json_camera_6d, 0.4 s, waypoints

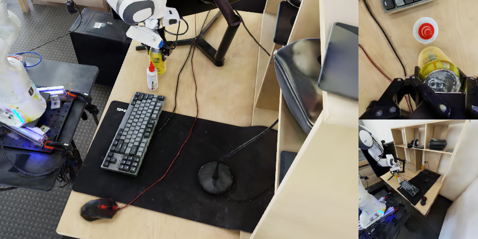R -89 -255 1427, -1 58 81, -85 -43 30, 66. Camera 1120, 1 -58 -81
{"arm": {"position": [-0.089, -0.255, 1.427], "rotation": [-0.526, 0.689, -0.498, -0.850, -0.433, 0.299], "gripper": 0.066}}

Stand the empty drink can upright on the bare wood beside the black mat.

{"arm": {"position": [-0.090, -0.337, 1.308], "rotation": [-0.516, 0.692, -0.504, -0.856, -0.424, 0.295], "gripper": 0.066}}
